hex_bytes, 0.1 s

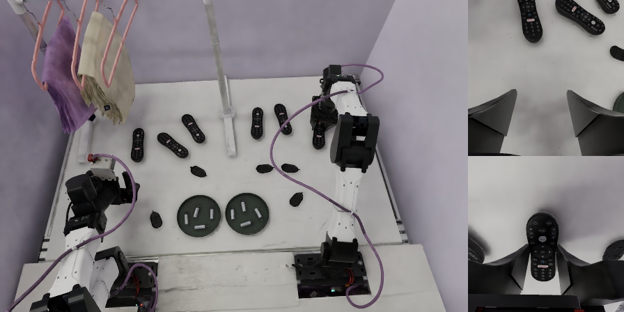R 308 943 672, 3 97 22, 99 1 -16, 40. L -355 883 412, 15 50 85, 99 -12 -11, 80. Camera 967, -1 86 50, 100 1 0

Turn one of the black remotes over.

8178027B6803807801B298B994B83666988A6B2138
